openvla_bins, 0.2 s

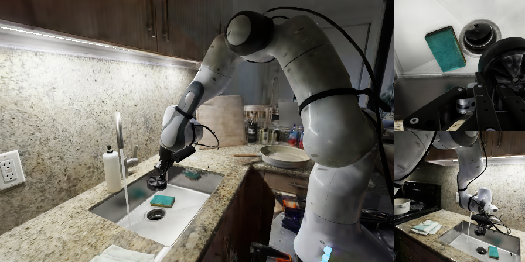R -160 210 899, -23 90 37, -50 22 -84, 9. Camera 474, -1 -97 -25

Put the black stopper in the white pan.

146 117 137 128 139 131 0
